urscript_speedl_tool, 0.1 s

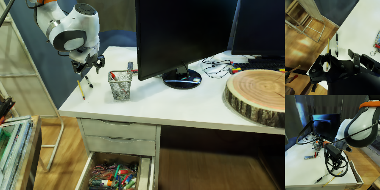R -256 424 795, -20 90 38, 89 1 46, 72. Camera 492, -1 57 82, 100 1 0

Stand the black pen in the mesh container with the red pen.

speedl(in_tool([-0.034, -0.010, 0.041, 0.00, 0.00, 0.00]), a=5)
rq_move(157)
